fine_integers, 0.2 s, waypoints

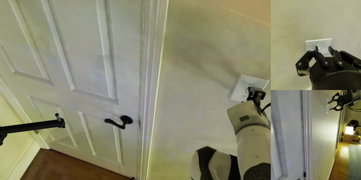R 725 -17 392, 89 28 -36, -34 -10 -93, 48. Camera 146 2 991, 50 37 -78, 60 -80 0
72544,-1660,39247,-16290,12121,-8252,4772

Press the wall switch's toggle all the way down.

72414,-1648,38239,-16273,12110,-8270,4751
